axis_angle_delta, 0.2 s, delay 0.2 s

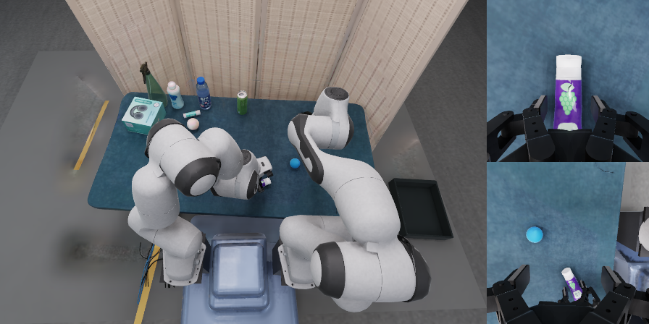R 323 -257 291, -4 1 -100, -100 3 4, 81. L 295 -69 39, 10 -23 -97, -91 -41 0, 53. Camera -194 1 1189, 46 0 -89, 2 -100 1

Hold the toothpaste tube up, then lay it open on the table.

right position: 2.0 2.4 -1.2; rotation: 0.98 -0.09 0.16 5.6; gripper: 5.2
left position: 0.2 -0.4 -1.6; rotation: -0.82 -0.54 0.21 0.2; gripper: 1.3
